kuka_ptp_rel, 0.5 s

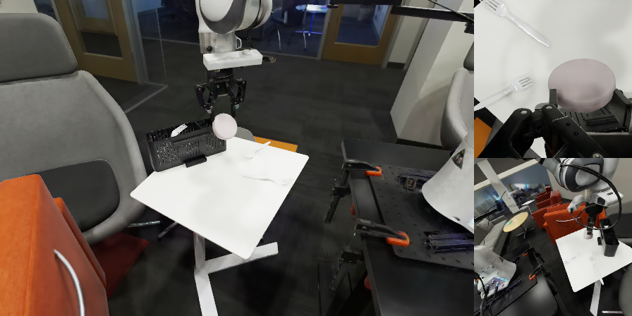R joints -21 30 3 -111 5 132 34, 562 -164 182, -11 14 -98, 84 54 -2, 58. Camera 409 478 536, 13 -79 -60, -98 -19 3

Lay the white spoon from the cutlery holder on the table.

PTP_REL {A1 0.00, A2 1.77, A3 1.90, A4 -4.24, A5 2.40, A6 3.20, A7 -0.38}
GRIP(48.0)
